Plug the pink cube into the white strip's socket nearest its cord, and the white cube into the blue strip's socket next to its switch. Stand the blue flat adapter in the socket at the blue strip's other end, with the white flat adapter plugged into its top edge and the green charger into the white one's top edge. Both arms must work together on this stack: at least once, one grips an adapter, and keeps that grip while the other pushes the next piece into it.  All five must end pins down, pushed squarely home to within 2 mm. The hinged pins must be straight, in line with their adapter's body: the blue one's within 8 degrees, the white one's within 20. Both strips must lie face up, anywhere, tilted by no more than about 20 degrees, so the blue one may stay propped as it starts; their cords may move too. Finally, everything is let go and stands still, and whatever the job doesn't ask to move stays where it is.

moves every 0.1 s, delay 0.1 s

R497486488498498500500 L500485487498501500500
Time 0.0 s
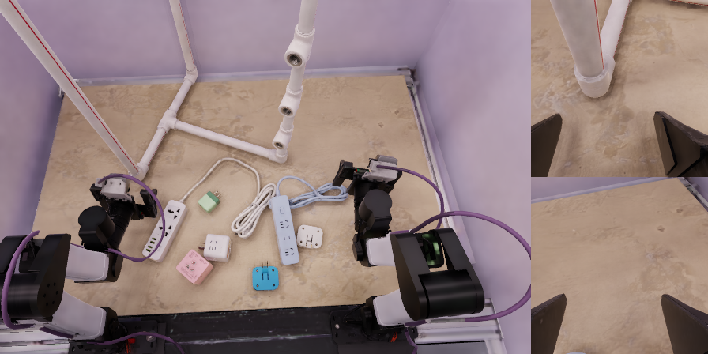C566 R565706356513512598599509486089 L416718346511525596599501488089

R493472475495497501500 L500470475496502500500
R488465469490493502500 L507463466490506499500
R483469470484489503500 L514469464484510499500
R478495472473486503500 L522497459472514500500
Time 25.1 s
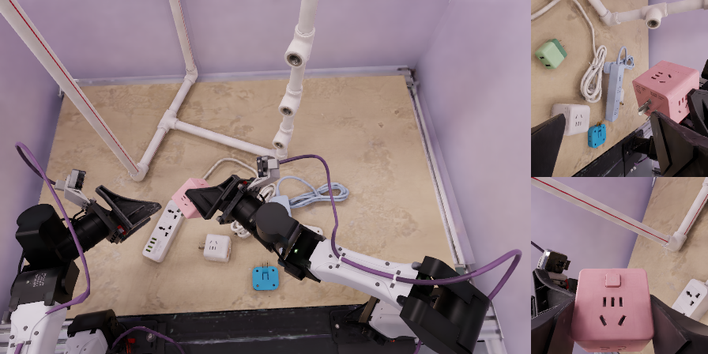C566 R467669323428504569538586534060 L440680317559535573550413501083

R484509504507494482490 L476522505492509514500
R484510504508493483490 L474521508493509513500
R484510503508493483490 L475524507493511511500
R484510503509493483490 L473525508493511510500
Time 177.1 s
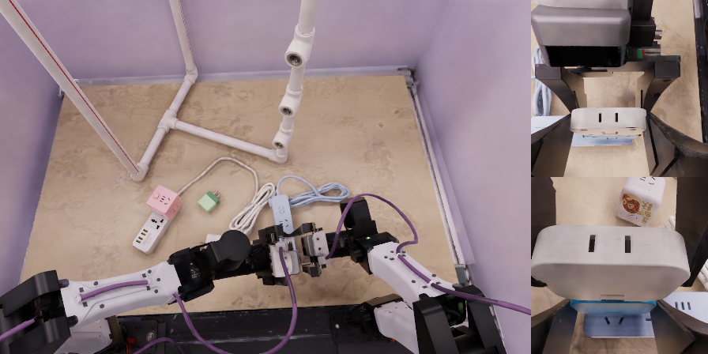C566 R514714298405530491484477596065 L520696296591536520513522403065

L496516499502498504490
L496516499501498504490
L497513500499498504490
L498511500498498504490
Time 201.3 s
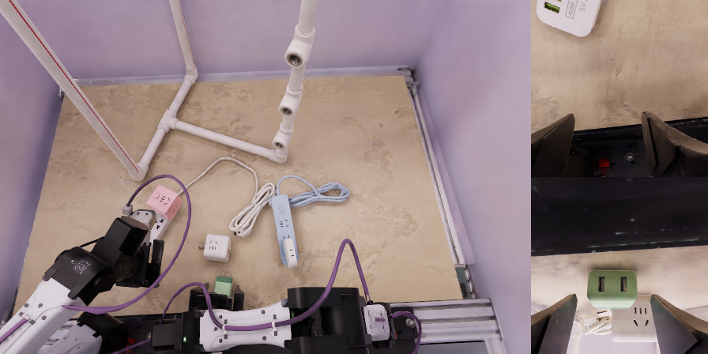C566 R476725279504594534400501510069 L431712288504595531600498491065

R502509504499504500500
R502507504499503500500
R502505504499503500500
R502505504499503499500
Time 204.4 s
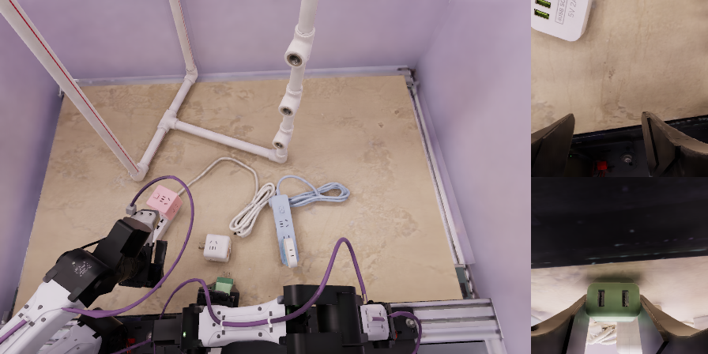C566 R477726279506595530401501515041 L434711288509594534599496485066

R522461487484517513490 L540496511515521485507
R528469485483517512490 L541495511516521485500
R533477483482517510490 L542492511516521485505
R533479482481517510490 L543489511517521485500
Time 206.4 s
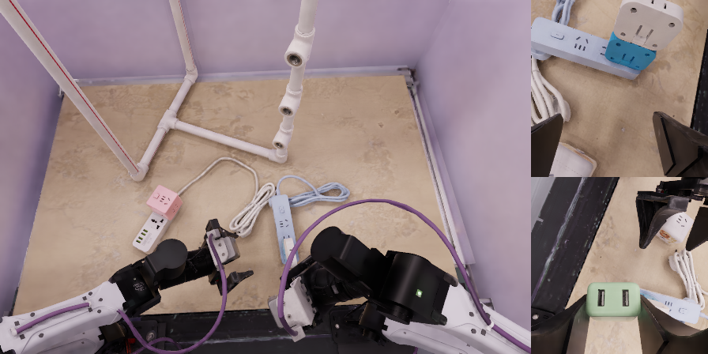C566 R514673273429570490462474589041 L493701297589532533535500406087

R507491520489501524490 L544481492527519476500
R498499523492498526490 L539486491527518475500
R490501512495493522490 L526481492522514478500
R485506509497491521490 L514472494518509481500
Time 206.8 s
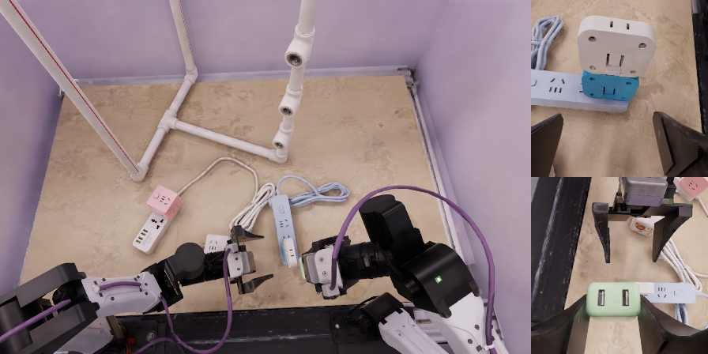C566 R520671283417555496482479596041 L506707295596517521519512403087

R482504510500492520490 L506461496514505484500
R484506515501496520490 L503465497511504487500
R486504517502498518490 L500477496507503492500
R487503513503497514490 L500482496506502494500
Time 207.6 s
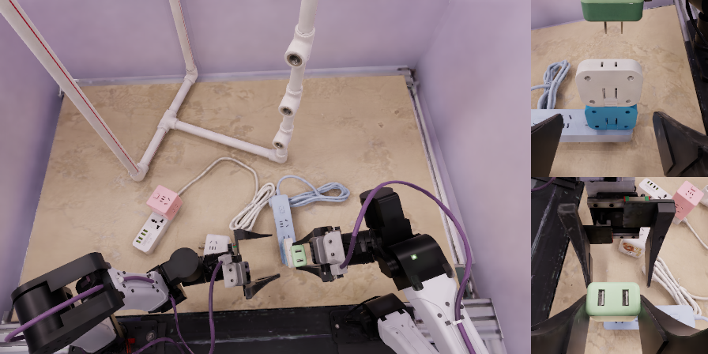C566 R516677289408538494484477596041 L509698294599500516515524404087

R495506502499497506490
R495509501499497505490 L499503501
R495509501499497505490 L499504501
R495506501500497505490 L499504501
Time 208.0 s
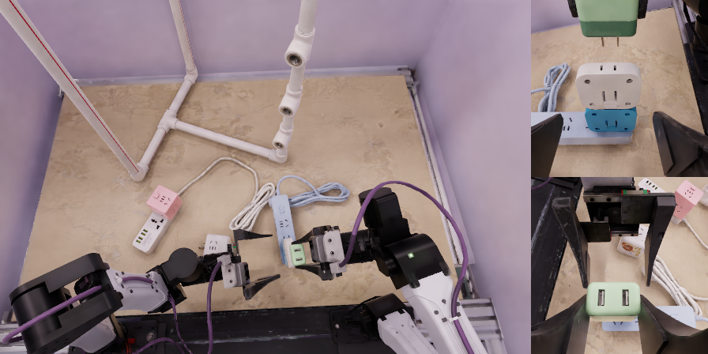C566 R516679290407537494485477596041 L509697294599499515515524404087

R495503500500497505490 L500504501
R495501500500497505490 L500503501
R495500499500497505490 L500503502
R495501498499497504490 L500503501
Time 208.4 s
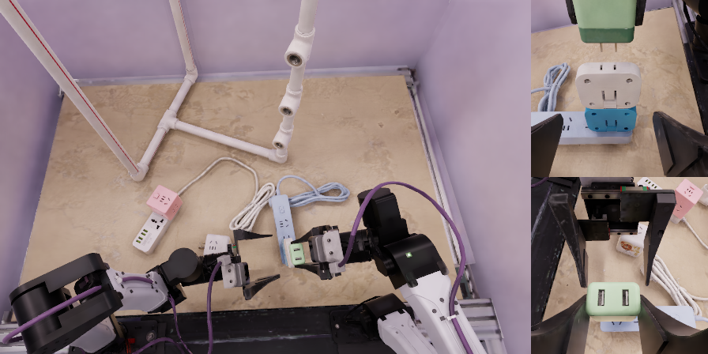C566 R516679290407537494485476596041 L508697294599499515515524404087

R496501498499497504490 L500503501
R496501498499497504490 L500503501
R497500498499498503490 L500502501
L500501501
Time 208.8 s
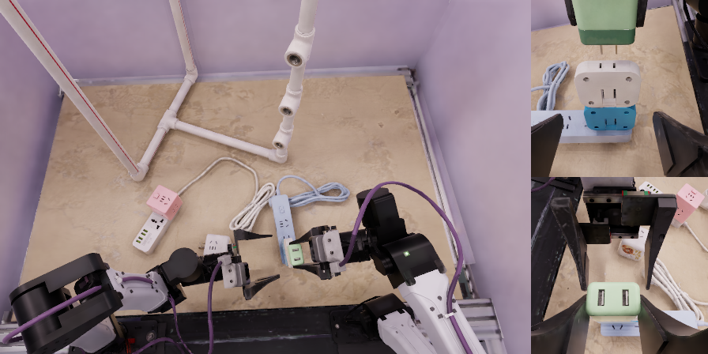C566 R515680290406534492484477596041 L508698294599500515515524404087

hold
hold
hold
hold
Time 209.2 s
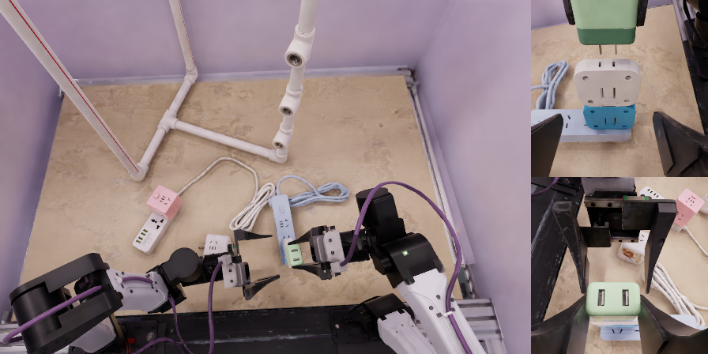C566 R514680290406532491483477596041 L508698294599500515515524404087

hold
L506499502500500499500
L511499503501501498500
L517498504
L521495504501502497500
L521490503502502496500
L519490501502502496500
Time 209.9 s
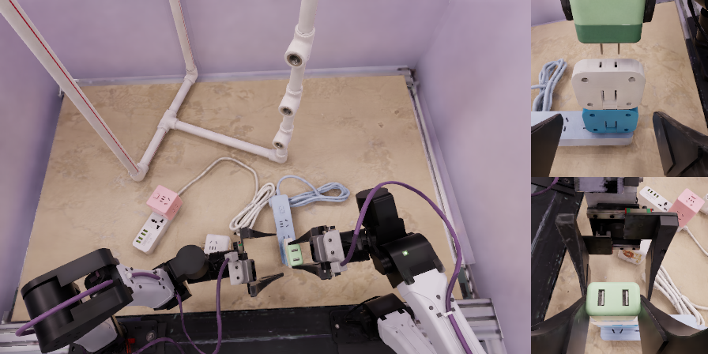C566 R514680290406532491483477596041 L511700295599501515514523404087

L516493499501501497500
L515495499
L515495499
L516495501
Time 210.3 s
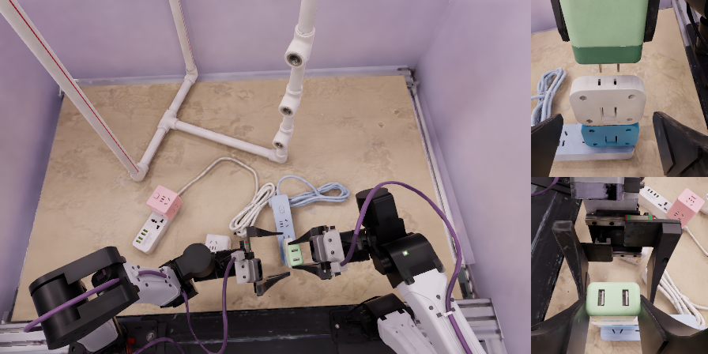C566 R514680290406532491483477596041 L515699295599500514513524404087

L514496501
L511498501
L508499500
L506499500
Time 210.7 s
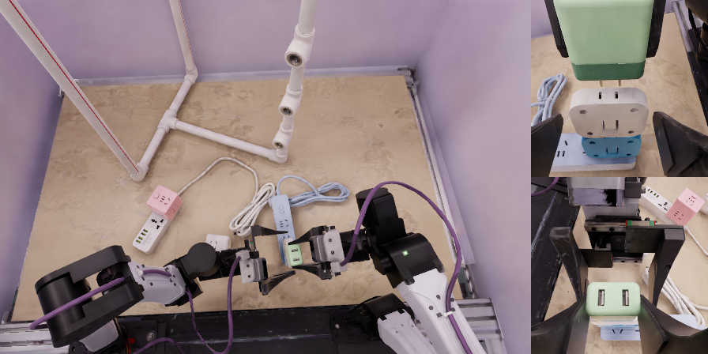C566 R514680290406532491483477596041 L517698296599499514514525404087

L506498500
L506498499
L506498499
L505499499
L503501500
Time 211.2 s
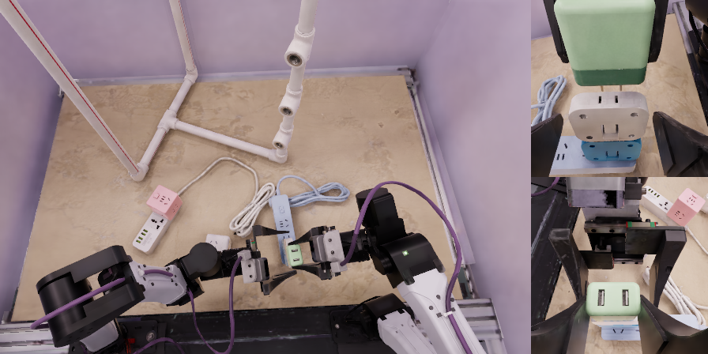C566 R514680289406533491483477596041 L518697296599498514514525404087

hold
hold
hold
hold
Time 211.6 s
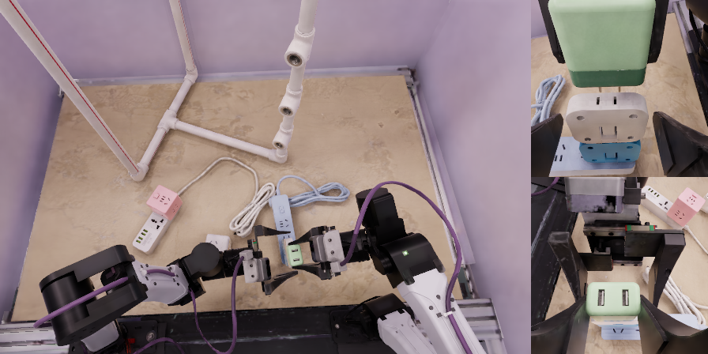C566 R514680290406533491483477596041 L519698296599499514514524404087

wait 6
L500498500500501500463
L500499500500501500463
L500499500500500500473
L499499500500500500487
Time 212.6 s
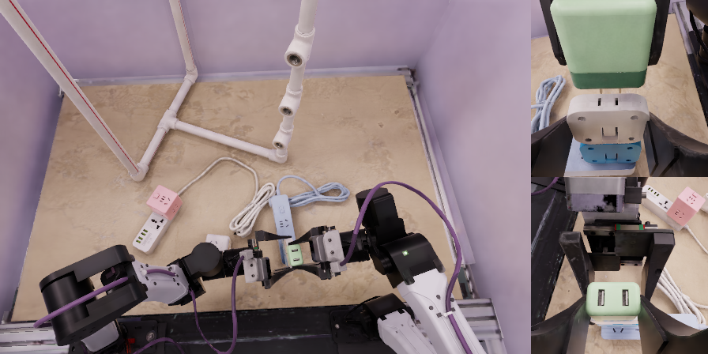C566 R514680290406533491483477596041 L519698296599498514514524404065

L499499500500500500487
L499499500500500500487
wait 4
R500501501
R500502502501500500490
R500502502
R500503503
R500504503
R500506503
R500505504
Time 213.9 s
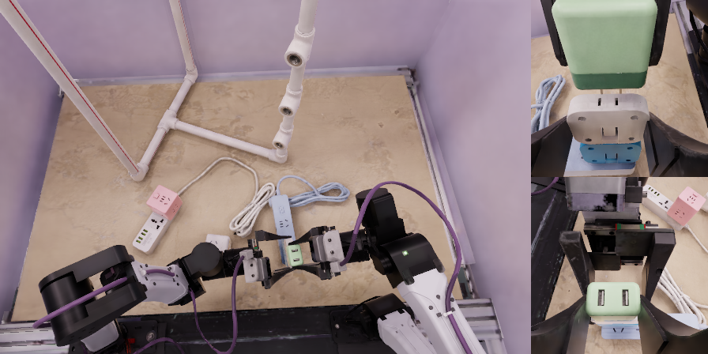C566 R514680289406533491483478596041 L519698296599499514514524404065

R500504504
R500502504503500501490
R500502504503500501490
R500501504
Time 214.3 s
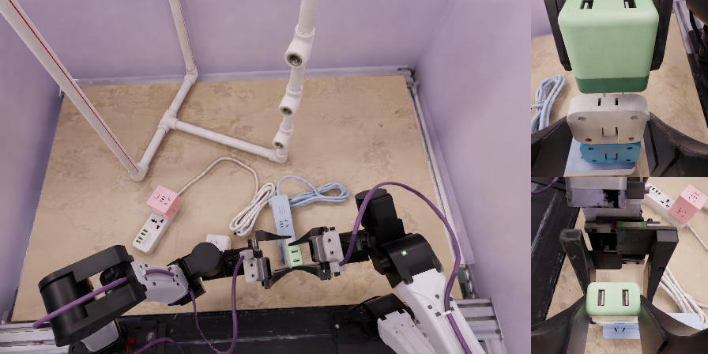C566 R514681289406533491483478596041 L519698296599499514514524404065

R500500504503500501490
R500500503
R499500502
hold
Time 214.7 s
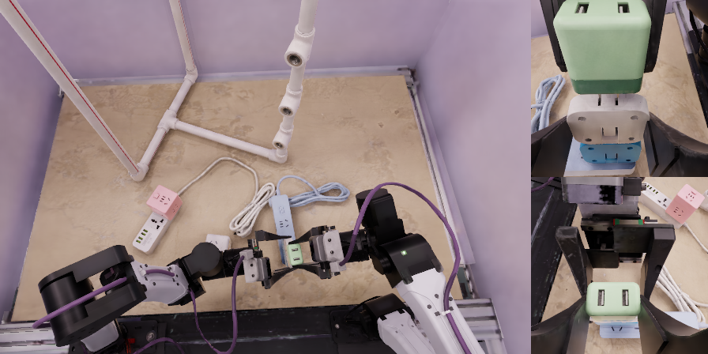C566 R515681290406533492484477596041 L519698296599499514514524404065

hold
hold
hold
hold
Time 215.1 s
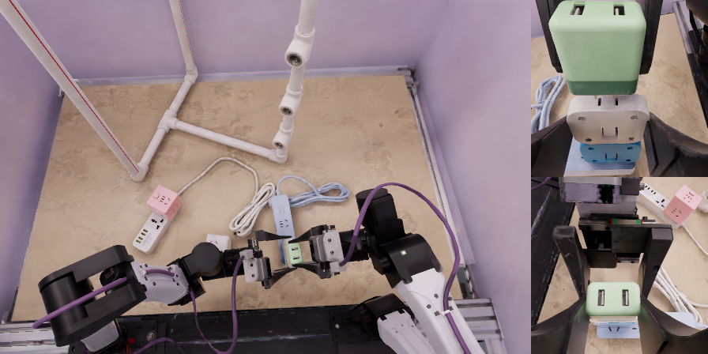C566 R514681291406533493484475596041 L519698296599499514514524404065

R500501498
R500502498
R499502498
R499502498
R499502500
R500503501
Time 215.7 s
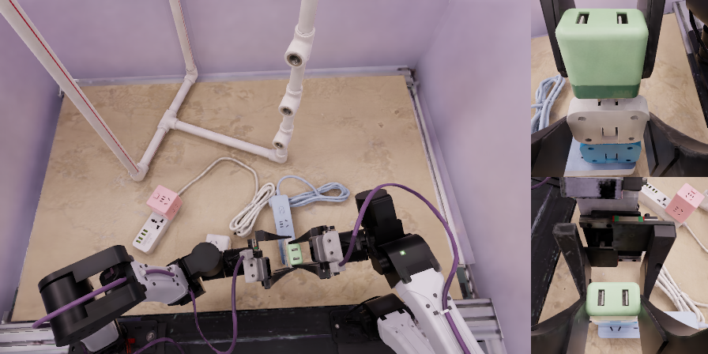C566 R515683291406533493484476596041 L519698296599499514514524404065

R500504501
R500504501
R499503501
R500502501
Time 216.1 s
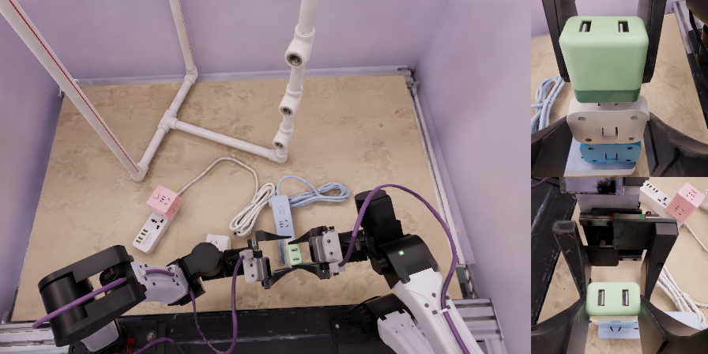C566 R514683291406532492484476596041 L519698296599499514514524404065

hold
hold
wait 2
R500504501499500499490
R501506502
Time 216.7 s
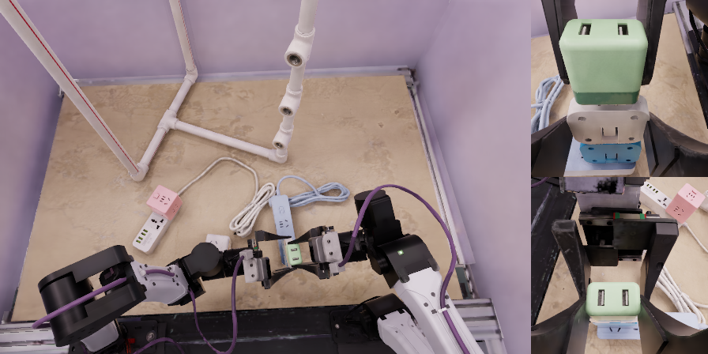C566 R514684291406532492484475595041 L519698296599499514514524404065

R501508503498500498490
R501510503
R502510503499501498490
R503511503500502497490
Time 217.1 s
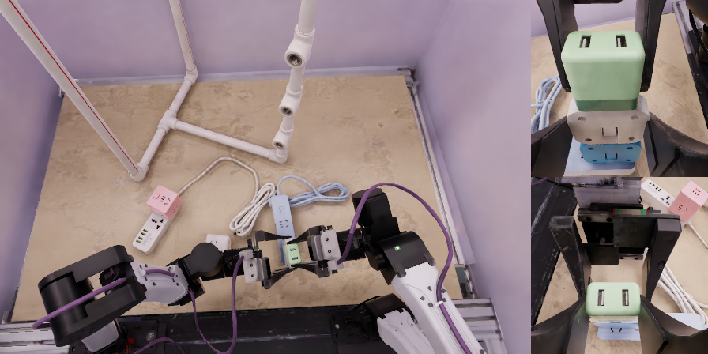C566 R514685291406532491482477596041 L519698296599499514514524404065

R504514504499503496490
R506516504499504494490
R506516504499504493490
R506516503500505493490
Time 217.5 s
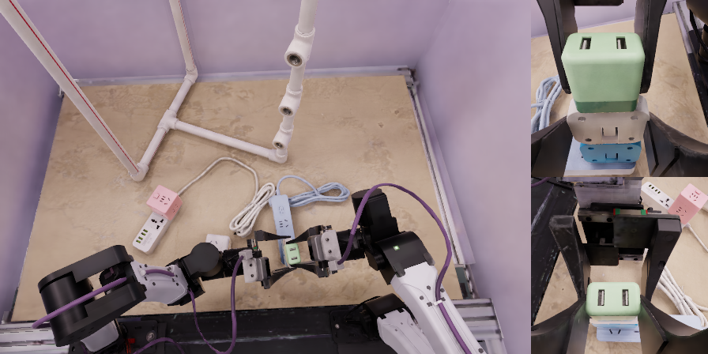C566 R514685291406531490482476595041 L519698296599499514514524404065

R506516503500505493490
R506515503500504493490
R506514504496504494490
R506514505493504494490
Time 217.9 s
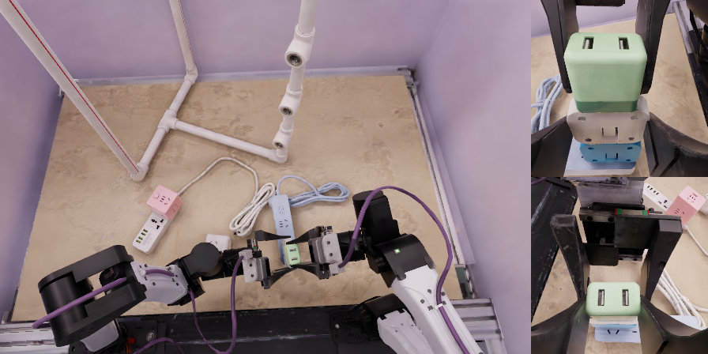C566 R514685291405531491482473595041 L519698296599499514514524404065

R506514505493503494490
R505512504494503495490
R506510502498503495490
R506510502500504494490
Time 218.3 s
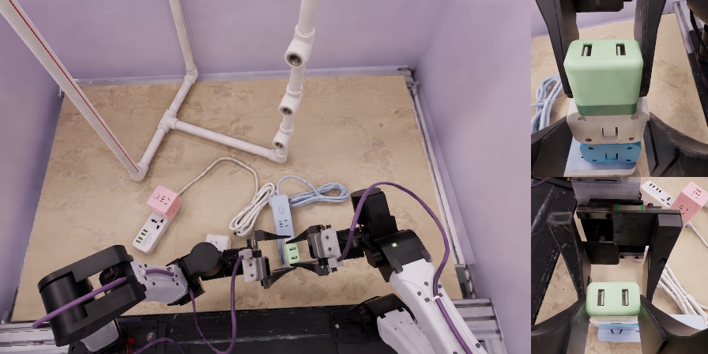C566 R514686292405531490482478596041 L518698296599499514514524404065

R506510502500504494490
R506510502500504494490
R505510502500504494490
R505510502500503494490
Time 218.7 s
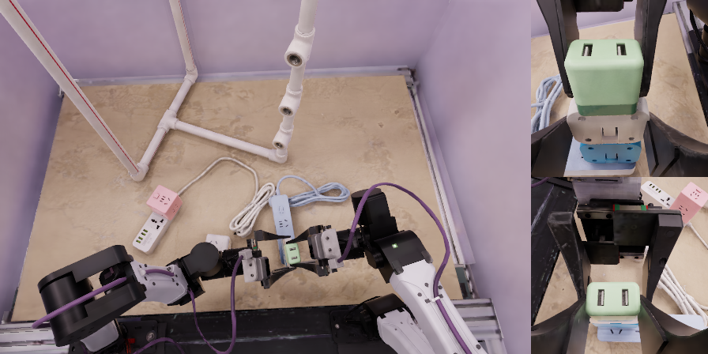C566 R514686292405531490482477596041 L519698296599499514514524404065

R505510502499503494490
R505509502499503494490
R505509502498503494490
R505509502498503494490
R505509503498503494490
R505509503499503494490
R505509503499503495490
R505509503499503495490
R505509503499503494490
R502502501499502497490
R500495499500500500490 L500499500
R500494499500500500521
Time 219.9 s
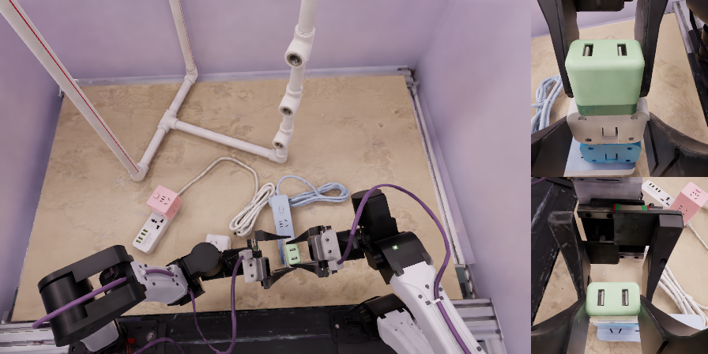C566 R514687292405531490482476595041 L519698296599499514514524404065

R500493499500500500521
R499492498500499501519 L500499500500500500524
R495485496501497506500 L500499500500500500524
R493481496501495508500 L500499500500500500521
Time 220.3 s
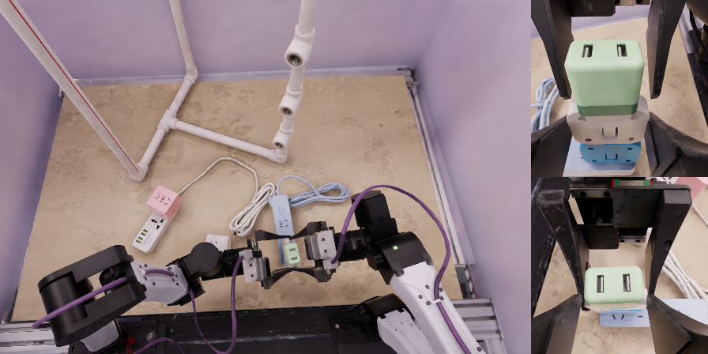C566 R516690293408539494485478596061 L519698296599499514514524404076

R492479496502495509500
R491479495502495510500 L499502499
R491478496502495510500 L499502500
R491479496502495510500 L499502500
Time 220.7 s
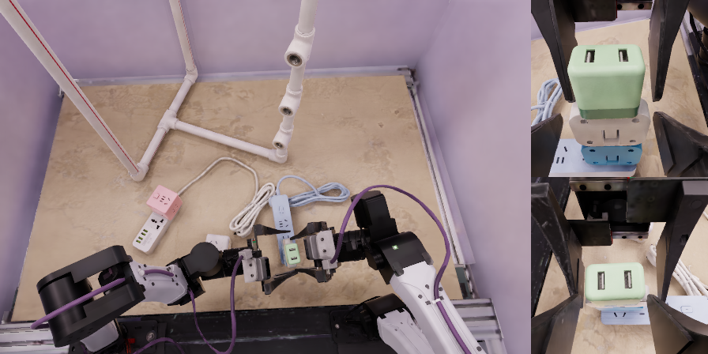C566 R516691292408540494485479597062 L519697296599498514514524404088

R500474498501495509500 L486497498
R510470498501496508500 L473492497
R519469498501496506500 L462490497500500505500
R522476491498495504500 L457494498500500510500
